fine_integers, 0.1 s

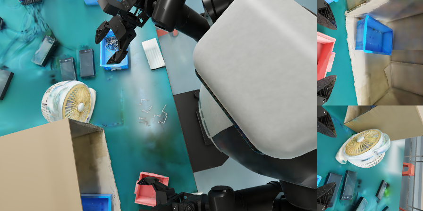R 375 -334 248, 78 22 -59, 27 -96 -1, 92. L 367 218 107, 79 -14 -60, -16 -99 2, 92. Camera 237 34 872, -5 -20 -98, -97 23 0
37538,-33414,24805,-26609,-3617,-13579,9240,36742,21761,10747,27242,-2052,13669,9240

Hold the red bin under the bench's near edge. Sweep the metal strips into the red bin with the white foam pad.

36859,-33924,24262,-26469,-4375,-13375,9240,36333,21833,10784,26960,-3010,13676,5209
